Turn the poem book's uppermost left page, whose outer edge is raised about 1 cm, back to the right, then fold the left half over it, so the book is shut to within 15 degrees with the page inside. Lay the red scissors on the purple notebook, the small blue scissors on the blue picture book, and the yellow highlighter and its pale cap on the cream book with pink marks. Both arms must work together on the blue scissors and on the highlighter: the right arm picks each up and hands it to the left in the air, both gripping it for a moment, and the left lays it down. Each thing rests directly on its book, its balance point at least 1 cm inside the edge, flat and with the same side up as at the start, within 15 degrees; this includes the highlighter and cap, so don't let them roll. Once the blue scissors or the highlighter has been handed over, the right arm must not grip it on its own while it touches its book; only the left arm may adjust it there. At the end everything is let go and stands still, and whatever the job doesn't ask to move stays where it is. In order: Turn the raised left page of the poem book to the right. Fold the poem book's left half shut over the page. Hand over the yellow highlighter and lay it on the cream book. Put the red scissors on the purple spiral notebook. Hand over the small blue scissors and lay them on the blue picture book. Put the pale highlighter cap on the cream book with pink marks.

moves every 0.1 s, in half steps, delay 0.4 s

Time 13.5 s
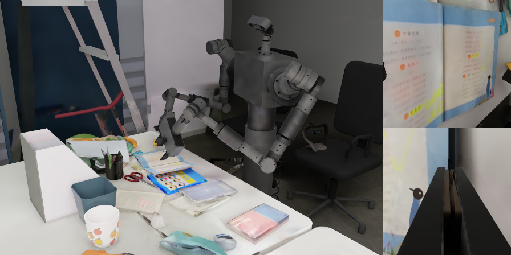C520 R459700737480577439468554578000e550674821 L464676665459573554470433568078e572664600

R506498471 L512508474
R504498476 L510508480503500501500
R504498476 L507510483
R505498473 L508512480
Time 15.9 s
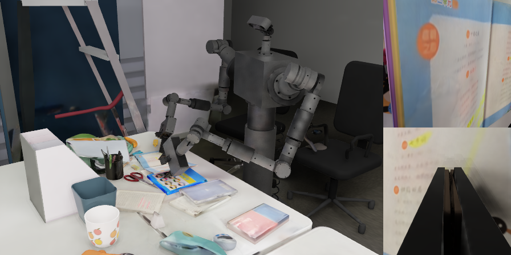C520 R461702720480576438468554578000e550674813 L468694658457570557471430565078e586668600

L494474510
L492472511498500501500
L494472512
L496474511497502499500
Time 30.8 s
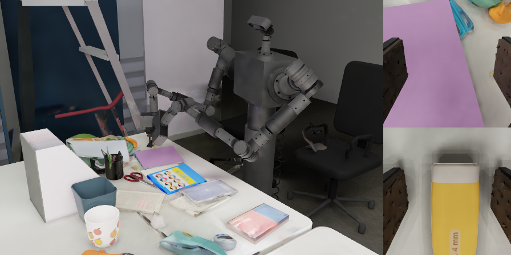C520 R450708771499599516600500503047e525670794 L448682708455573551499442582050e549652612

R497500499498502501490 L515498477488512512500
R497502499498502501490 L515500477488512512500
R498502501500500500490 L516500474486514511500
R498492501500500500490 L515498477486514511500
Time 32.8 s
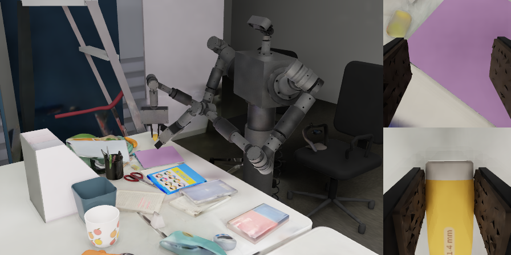C520 R450699769499599515600500503027e521669792 L462678688445572542552490585046e558647586

R500496500 L502498495
hold
hold
R497498486498496501500e496498495
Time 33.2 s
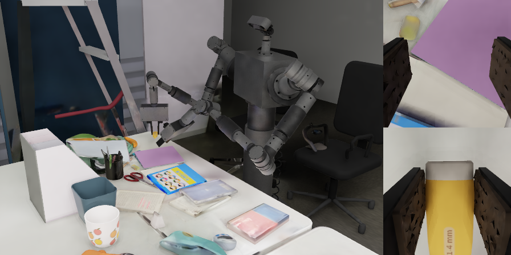C520 R450695769499599515600500503027e519668791 L465674684443571541558500581046e559645582

R487496442496482500500e481490483
R479490388495464498500e463480465
R478482344494448501500e450468451
R485476318494440501500e443458443
R497472310496438502500e440448436
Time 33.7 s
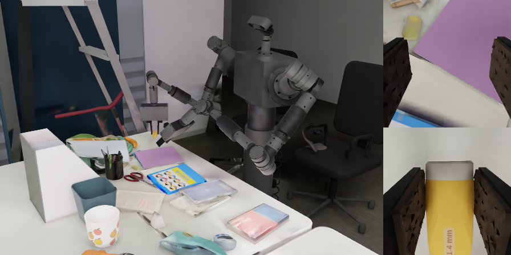C520 R449695766498599515600501506027e517667790 L465674684443571541558500581046e559645581

R507470317499438503500e443442432
R514470336502442504500e448436434
R513472362504450503500e455436440
R513476394505460502500e464442449
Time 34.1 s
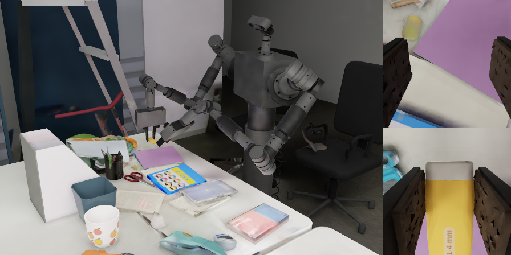C520 R446692738495599510593501538027e509662782 L465674684443571541558500581046e559645581

R510480424504472505500e475454461
R506488457504484503500e487472477
R501492484501494502500e496488491
hold
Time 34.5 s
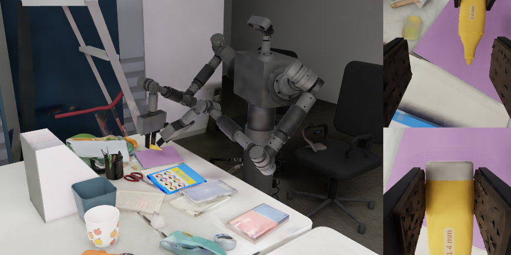C520 R449687701489599508566501575027e498649768 L465674684443571541558500581046e559645581

hold
hold
hold
L494508505
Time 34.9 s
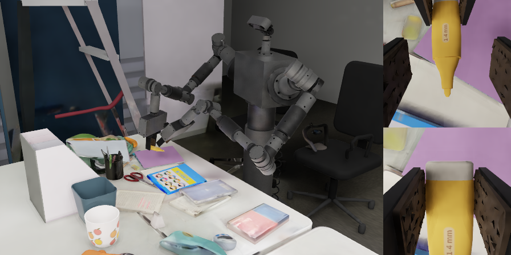C520 R450684693487599509558501582027e495643763 L465674684443571541558500581046e559645581

L486516509
L485518510
L485518510500498500500
L484516508
L485518510
L486516509
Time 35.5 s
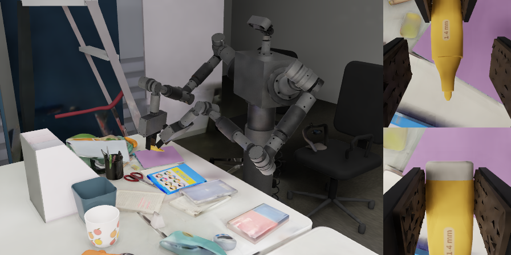C520 R450684693487599508558501582027e495643763 L463677684443572541558500581046e559645582

Re512502492 L488514508502498499500
Re514502491 L490512507
L492512506
L494510505
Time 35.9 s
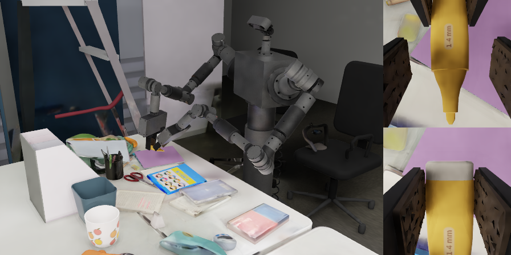C520 R450684693487599508558501582027e495643763 L460681686443572540558500582046e557646585

L494510505
L496506502500500500495
L500502500500500500495
L500500500500500500490
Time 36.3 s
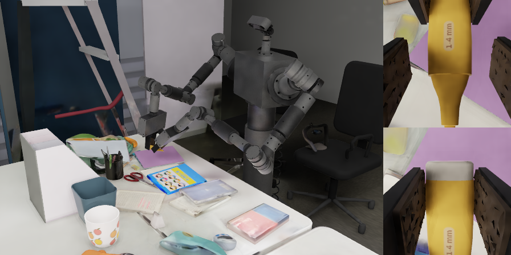C520 R449684693486599509558501581027e496643762 L458683688443571540557500582046e557647586

L500500500500500500490
L500500500500500500490
L500500500500500500490
L500500500500500500490
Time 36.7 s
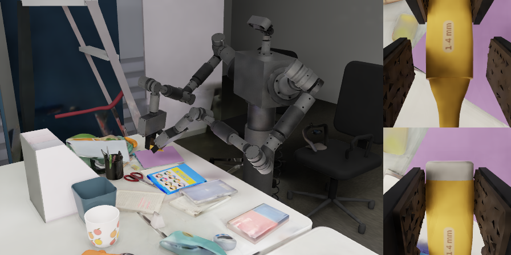C520 R449684693486599509558501581027e496643762 L458684688443571540557499582040e557647587

L500500500500500500490
L500500500500500500490
L500500500500500500495
L498500501500500500495
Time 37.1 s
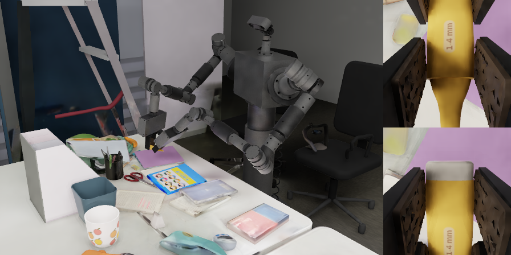C520 R449684693486599509558501581027e496643762 L458684688443571540557500582026e557647587

L500500500500500500495
L500498500500500500505
hold
hold
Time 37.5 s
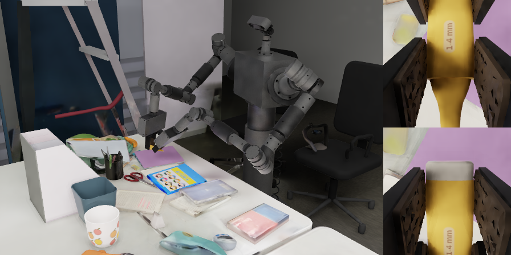C520 R449684693486599509558501581027e496643762 L457684688443571540557500582026e557647587

R500500500500500500520
R500500500500500500520
R500500500500500500507
hold
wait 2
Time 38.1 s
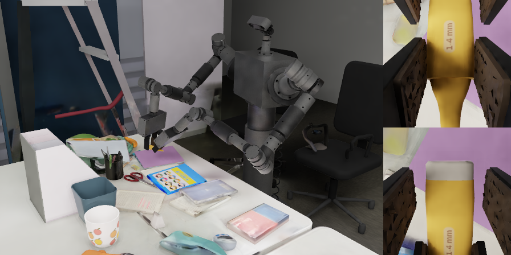C520 R449684693486599509558501581043e496643762 L457684688443571540557500582026e556647587

R495492504 L505494497
R491482509 L510488493
R489478510 L514486491
R487478511 L513486489
R488478508e501494493 L514486491
R488478508e501494493 L512486492
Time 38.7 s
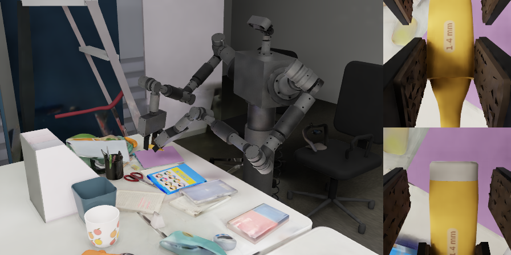C520 R449683694486599509558501581046e496643762 L458683688443571540557500582026e557647587

R487478511 L514488491
R489478510 L513486489
R489478510 L513486489
R487478511 L511486490
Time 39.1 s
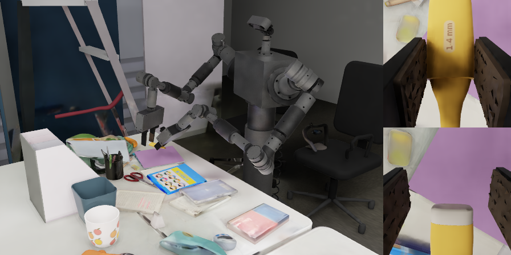C520 R446679696486599509558501581046e494642762 L461680686442571540558500582026e558646585

R492488506 L506492495
R498496501
hold
hold
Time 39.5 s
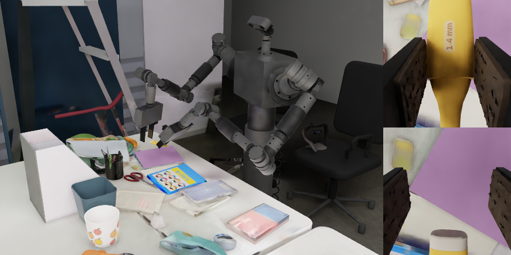C520 R445675698486599509558501581046e493641762 L463677685442571540558500582026e559646583

hold
L497510486e507500492
L488528448498500496500e523496473
L481550396498502492500e543490450
L476564349500500491500e562482430
L475564315502496495500e577474420
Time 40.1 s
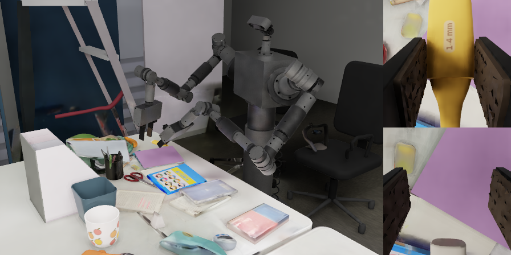C520 R444673698486599509558501581046e493640762 L464677684443571540557500582026e560645581

L479554297502492499500e582468422
L484538292502490504500e583462429
L489522308501488506500e573460440
L494508341499488507500e559466456
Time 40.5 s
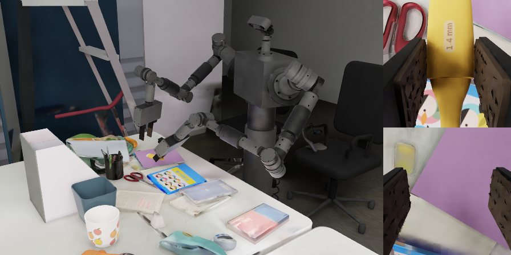C520 R444673698486599509558501581046e493640762 L460687660446574541559498581026e569643571

L499502401498494505500e536478474
L500500462e513492489
L501500493
hold
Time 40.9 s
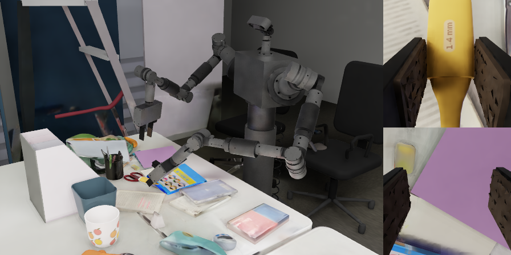C520 R444673698486599509558501581046e493640762 L456694619441572537553499585026e584636557

hold
hold
hold
R494502510500486500514 L500512500
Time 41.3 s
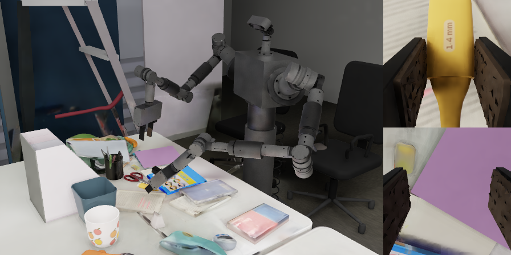C520 R444673698486599509558501581046e493640762 L456694611440571536551500586026e588634554

R487504520501472502514 L500522500
R485504523500470504500 L498526501
R485504523499470503500 L500528500
R485506523499470503500 L500526500
R485504523500470504500 L500526500
R485504523500470504500 L500520500
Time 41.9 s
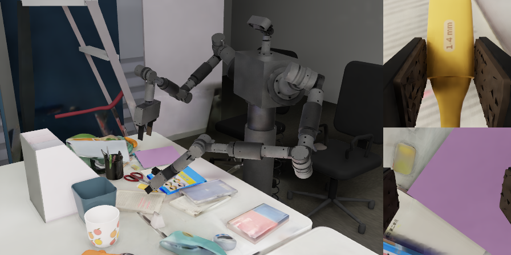C520 R443673700485599507549501587060e492641764 L456696611439571536552500586026e588634555

R485504523499472503500 L503512501
R485506525499470503500e501518529 L500508500
R485504525500470504500e501518529 L500508500
R485504523499472503500 L500504500
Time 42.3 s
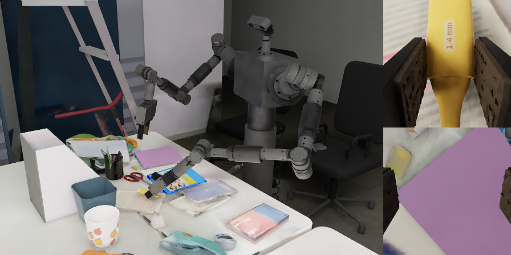C520 R440674705480598503524502597060e490646772 L456702611439571536552500586026e588636556

R485504523499470503500
R485504523500470504500 L500502500500500500516
R485504523500470504500 L500502500500500500516
R485504525499470503500 L500500500500500500506
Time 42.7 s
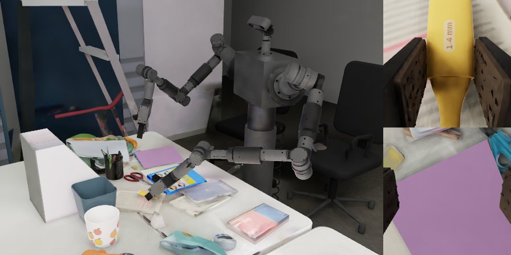C520 R437675710478598498502503600060e489650779 L456703611439571536552500586026e588637557

R485504525499470503500 L500498500
R485504523500470504500 L502488499
R486502522502472504500 L504478498
R492500515501484502500 L504484498
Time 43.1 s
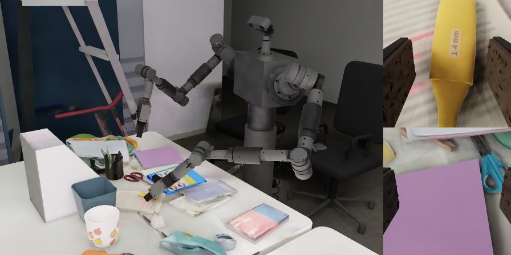C520 R434675714477597492478503598060e487652786 L456703611439571536552500586041e588637557

R491498513498486501500 L501486497
R491496513498482501500 L502484499
R491496513501486502500 L502482499
R491490513501484502500 L504480498
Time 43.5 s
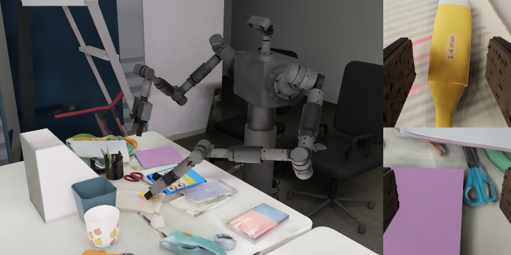C520 R431676719476596488458501591060e485653794 L456701611439571537552500585041e589636556

R488486517499478503500 L505476497
R487486520499478503500 L505474496
R487484520499478503500 L503474496
R489482519499478503500 L504472498
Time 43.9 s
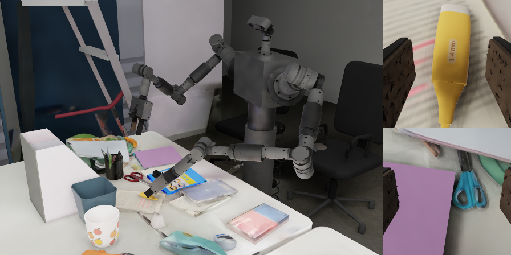C520 R429675721477596485447501585060e484653798 L457698611440571536552500585041e589635555

R487484520501478502500 L505472497
R492492511501488502500 L501486497
R497496504 L500496500
hold
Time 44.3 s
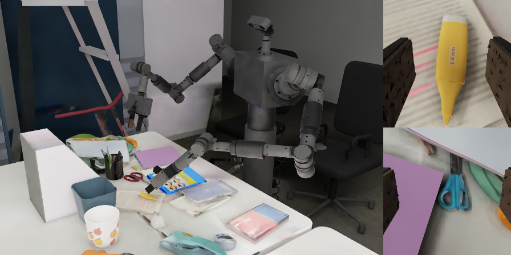C520 R427672725478596481433500575060e481652802 L458693610440571536552500586041e590633553

hold
hold
L492504506499500498500e488508508
L473514531497504495500e458526527
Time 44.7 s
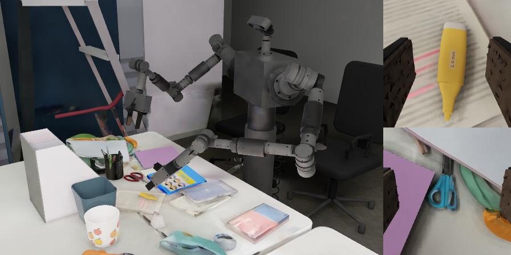C520 R426670727479595479428499569060e479651805 L458690610439571536552500586041e590632553

L450522566494508492500e422544555
L437524604491512486500e392554584
L438524634489518483500e376552607
L450520649488520484500e378538619
L467514647488520484500e393524619
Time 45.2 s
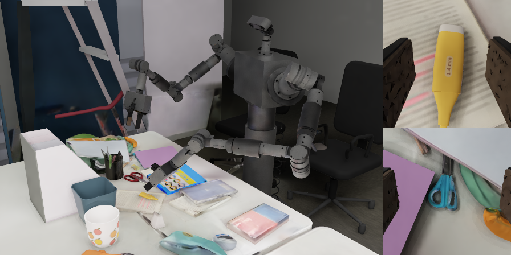C520 R426670727479595479428499569060e479651805 L455693614442573536553500585041e584635557

L483506626489518486500e416510601
L494500583493512490500e449502565
L497498535496506497500e480500527
L498498505
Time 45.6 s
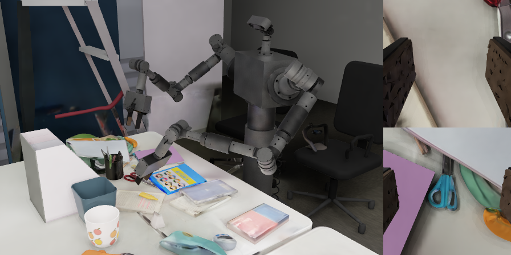C520 R426670727479595479428499569060e479651805 L444699640457583535563500578041e562644577

hold
hold
hold
hold
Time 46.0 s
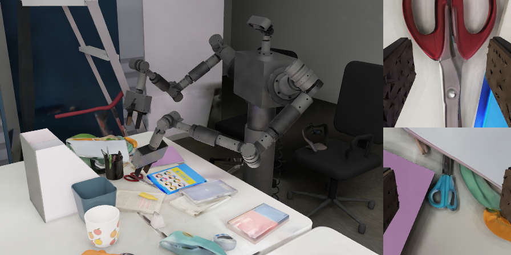C520 R426670727479595479428499569060e479651805 L443699654464587534569500573041e552645590

L505504491490498489487
L510510480480498476487
L504510485477500476495
L503516492477498476500
L503520501482498482500
L500520509489500487500
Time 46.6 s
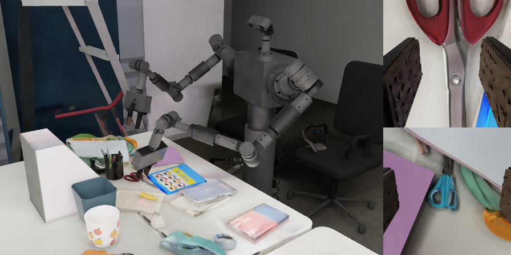C520 R426670727479595479428499569060e479651805 L444701651469591529568500574032e549644591

L503518510495500494500
L502514508
L502514504
L501512502
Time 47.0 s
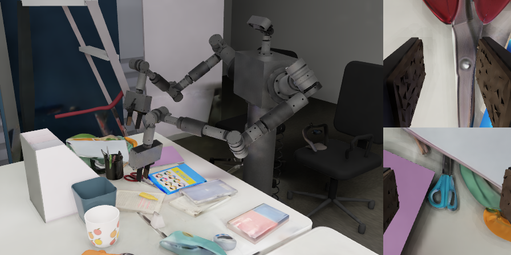C520 R426670727479595479428499569060e479651805 L444704650483597515567500574030e539637598

L498510501
L498510501
L500506500500500500470
L500502500501500502470
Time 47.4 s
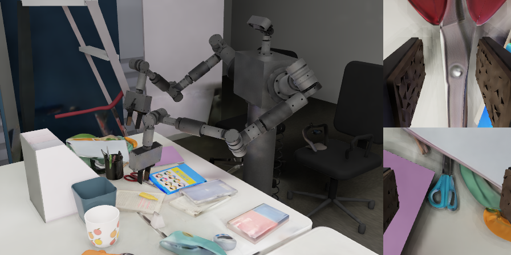C520 R426670727479595479428499569060e479651805 L445707651485598514567500574029e538637601

L503502496500500500481
L502498499500500500481
L500500500500500500481
L502490499
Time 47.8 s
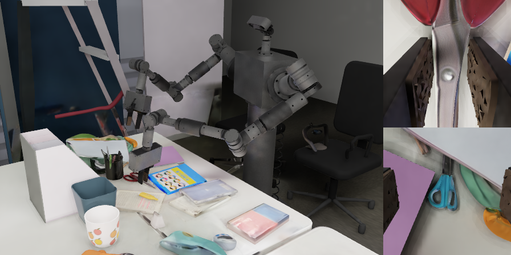C520 R426670727479595479428499569060e479651805 L445708652485598514567500574019e538637601

L502480499
L501478497
L503478496
L506476495
L505476493
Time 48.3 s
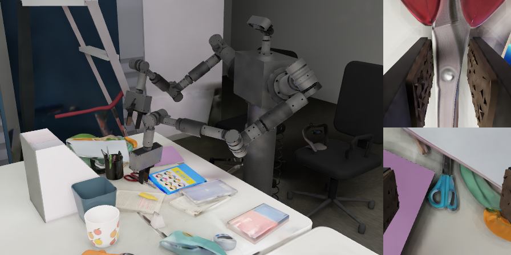C520 R426670727479595479428499569060e479651805 L445707651485598514567500574019e538637601

L505478493
L507478492
L507478492
L507478492
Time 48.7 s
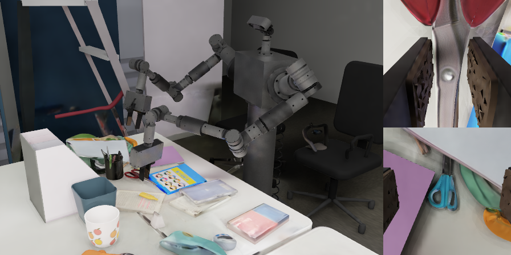C520 R426670727479595479428499569060e479651805 L446703650485598513568500574019e538636599

L508478494
L508478494
L503488496
hold
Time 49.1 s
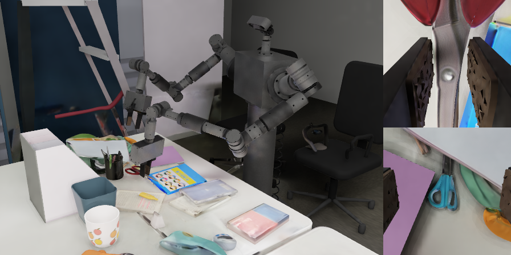C520 R426670727479595479428499569060e479651805 L447698649485598513568501574019e538635596

hold
hold
L504500494500498500490e504502494
L512500483500494500490e515504480
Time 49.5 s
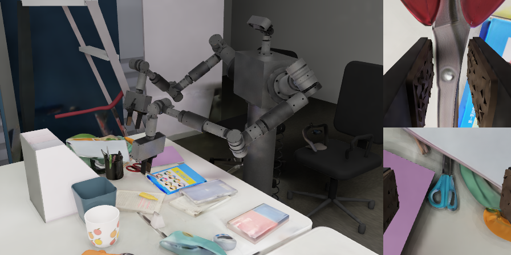C520 R426670727479595479428499569060e479651805 L449694648485598513568501574019e539635595

L526502467499488503490e528510462
L543502450500482504490e547514442
L560504440499480503490e562514430
L578506436499478503490e573512422
L596506438499476503490e586508416
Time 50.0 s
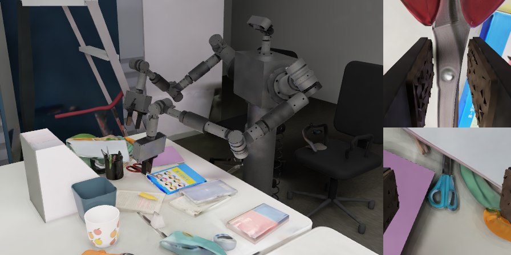C520 R426670727479595479428499569060e479651805 L449694647484598514566500575019e540635593

L613506439498476501490e595502416
L626506448498478501490e601494420
L636504459499480498490e604486425
L638500469501482497490e599478434
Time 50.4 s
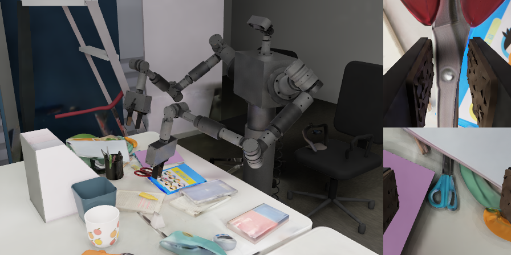C520 R426670727479595479428499569060e479651805 L464694635479597511552502585019e554637577

L634496478501484497490e592474442
L625496486500488496490e580472454
L607494492502490495490e565474464
L581494497502492495490e548478475
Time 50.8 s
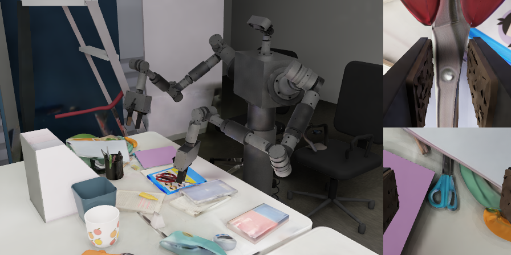C520 R426670727479595479428499569060e479651805 L491694626478597507537502593019e574636562

L547496497e527486487
L519500498e511494495
L504500498
hold
